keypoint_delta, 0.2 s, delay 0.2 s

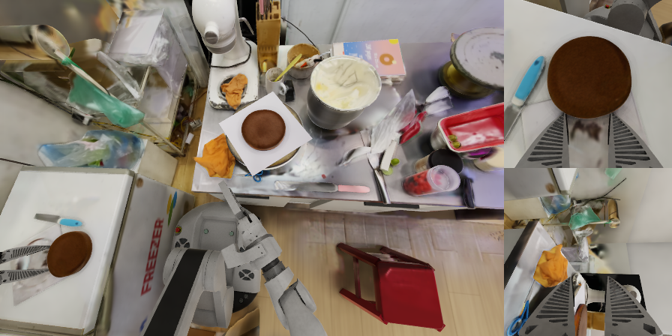R -128 551 101, -53 15 83, -7 -99 14, 58. L -833 673 -127, 23 97 7, 27 0 -96, 72. Camera 731, -8 95 29, 100 9 0

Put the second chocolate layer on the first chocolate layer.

R418540471453494466453485460 L568500518496500505499500496
